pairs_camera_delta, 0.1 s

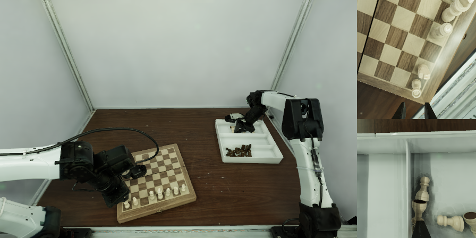R 307 72 901, -46 69 56, 3 -62 79, 0. L -184 258 568, 19 67 72, 62 49 -61, 22. Camera 656, -1 -78 -63

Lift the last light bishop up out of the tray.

R: position x=-6 y=+0 z=-4 rotation rx=+0.1 ry=+0.2 rz=-0.1 | L: position x=+0 y=+0 z=+0
